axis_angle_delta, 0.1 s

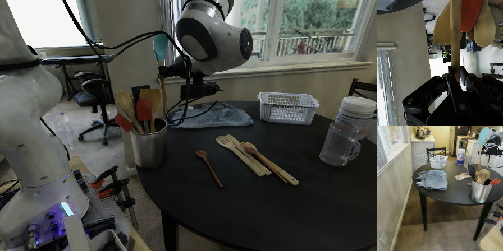R 414 41 333, -3 94 -35, -99 1 11, 17. Camera -2 -561 503, 59 67 -46, 74 -67 -2

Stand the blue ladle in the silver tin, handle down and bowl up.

position: -1.2 1.5 1.7; rotation: 0.88 -0.46 -0.11 4.3; gripper: 0.0
